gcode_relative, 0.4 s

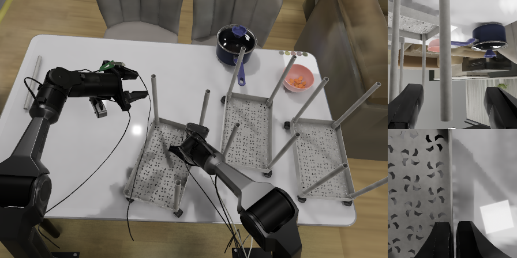R 356 -51 61, 23 -5 -97, -23 -97 0, 2. L 480 128 271, 45 -74 -50, 87 49 6, 50. Camera -3 -2 919, 48 -4 -88, 5 -100 8

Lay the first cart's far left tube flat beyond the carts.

T1 G91 G1 X0.0 Y0.0 Z0.0 A0.0 B0.0 C0.0 S0.0
T2 G91 G1 X0.0 Y0.8 Z0.1 A0.1 B-0.3 C-0.1 S50.9
